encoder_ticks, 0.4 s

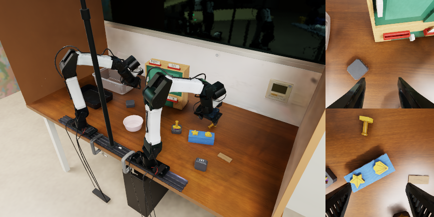R joints -26 93 74 -54 -5 -19, 328 -395 152, 30 -5 -95, -11 -99 1, 81. L joints -26 86 67 -40 -16 -24, 356 117 182, 56 1 -83, 2 -100 0, 47. Camera -598 -742 901, 67 47 -57, 57 -82 -1
1747,3109,2888,1434,1989,1828,81,1747,3025,2809,1598,1863,1772,47

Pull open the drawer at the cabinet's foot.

1736,3163,2835,1508,1994,1827,81,1649,3139,2750,1796,1745,1689,36
